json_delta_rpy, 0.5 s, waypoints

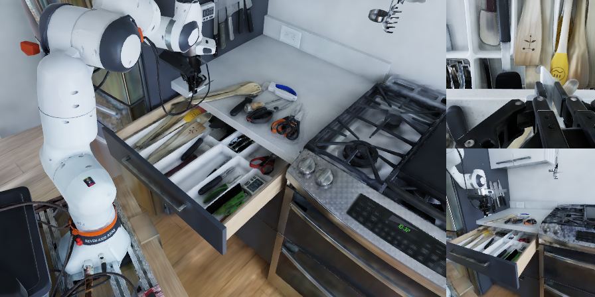R 478 348 92, 0 2 -100, -29 96 1, 15. Camera 33 -660 873, 35 61 -71, 87 -50 0

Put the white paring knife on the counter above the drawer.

{"arm": {"position": {"x": 94.7, "y": 130.4, "z": -34.6}, "rotation": {"roll": -0.6, "pitch": 0.2, "yaw": -0.8}, "grip": 0.00}}
